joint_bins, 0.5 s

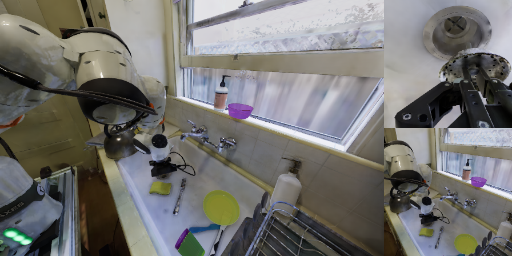R joints -34 63 41 -127 48 190 -132, 478 135 -103, 15 46 -87, -94 35 3, 16. Camera 239 -460 499, 58 67 -46, 76 -65 1

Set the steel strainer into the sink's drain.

126 129 129 127 126 130 129 0
